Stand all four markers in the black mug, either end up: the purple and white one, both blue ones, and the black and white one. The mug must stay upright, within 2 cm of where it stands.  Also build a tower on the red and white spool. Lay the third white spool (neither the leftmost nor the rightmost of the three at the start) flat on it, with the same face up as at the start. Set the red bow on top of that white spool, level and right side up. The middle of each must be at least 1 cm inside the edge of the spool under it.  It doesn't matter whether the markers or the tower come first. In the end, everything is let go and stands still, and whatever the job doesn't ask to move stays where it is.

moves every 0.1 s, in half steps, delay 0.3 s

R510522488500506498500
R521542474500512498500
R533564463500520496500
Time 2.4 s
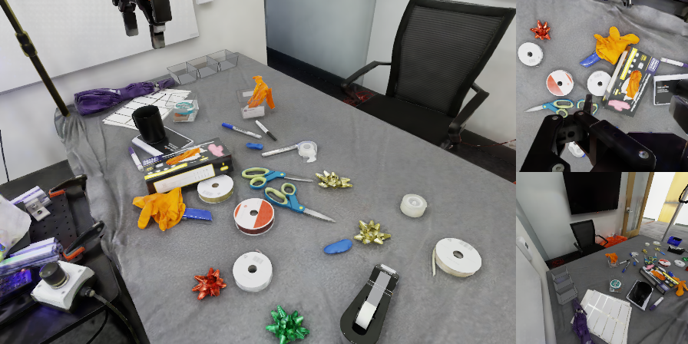C542 R446544393486599494429494570088e343467357

R539578453500524496500
R541582451500526494500
R541582453500526494500
R541580457500526494500
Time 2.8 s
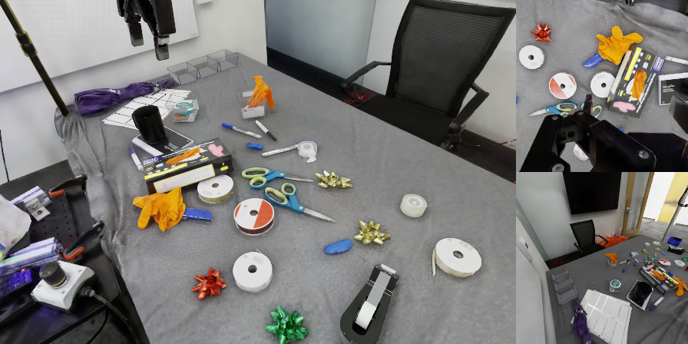C542 R449551389486599495433495574088e345467357

R541578457500528494500
R541578459500528494500
R541578459502528494500
R541580459502528494500
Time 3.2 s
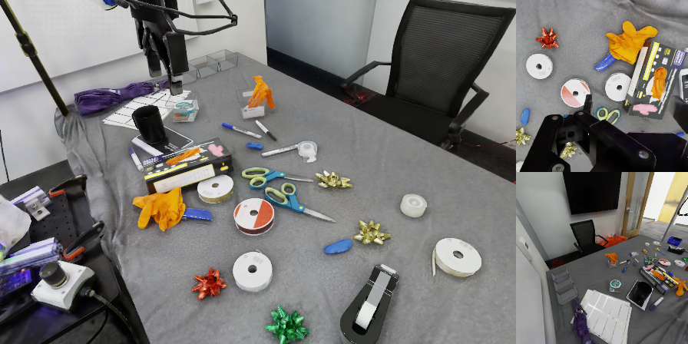C542 R455564381488599496442496582088e349468359

R541580459502528494500
R543580459502526494500
R543580459502526494500
R543580459502526494500
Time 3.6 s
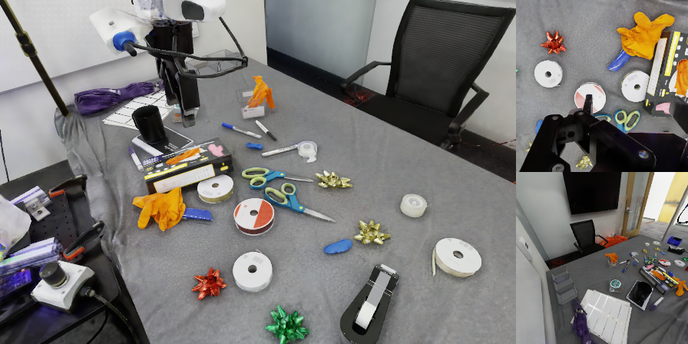C542 R460575374489599497453498588088e355469361

R543580457502528494500
R545580457500528494500
R545580455500526492500
R545580455500526494500
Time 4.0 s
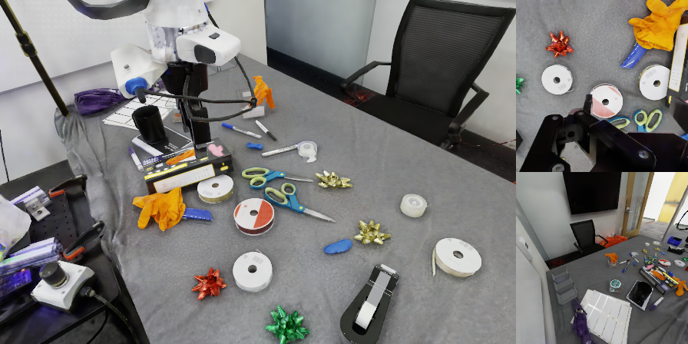C542 R466587368491600498463499593088e363471363

R547580455500526494500
R549578455500526494500
R553578453500526494500
R555578453500526494500
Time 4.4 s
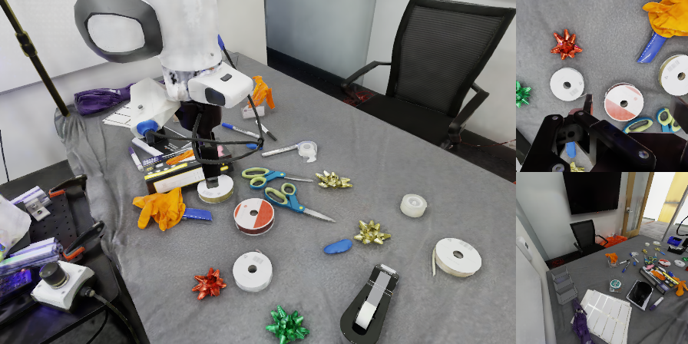C542 R470600361493600499474499597088e371474366

R555578451500524494500
R555580451498524494500
R557580453500524494500
R557580453500522494500
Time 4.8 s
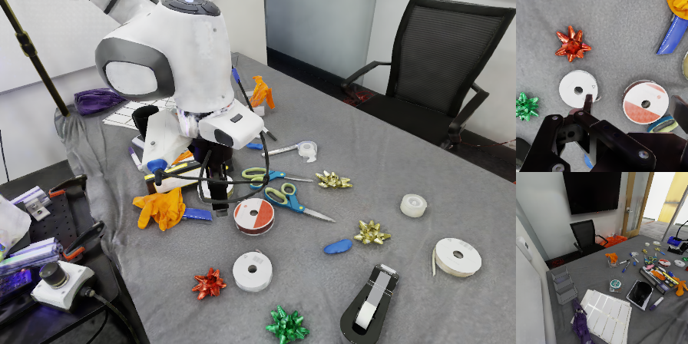C542 R476611354495600500486499599088e381479367

R559578455500522494500
R549556467500516494500
R547550469500512494500
R545542473502512494500
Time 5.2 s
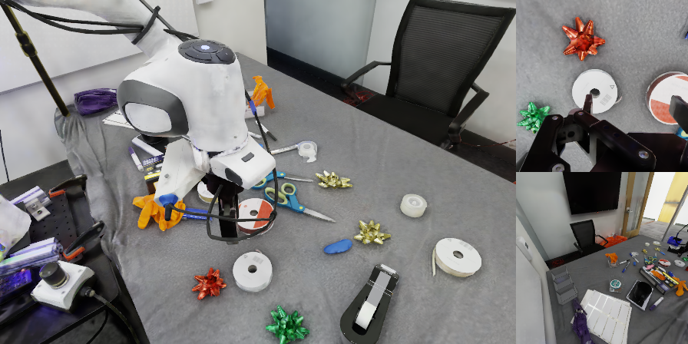C542 R481623347497600500497500600088e390486368

R543538475502510494500
R539530477502508496500
R536526479502506496500
R534522483502506496500
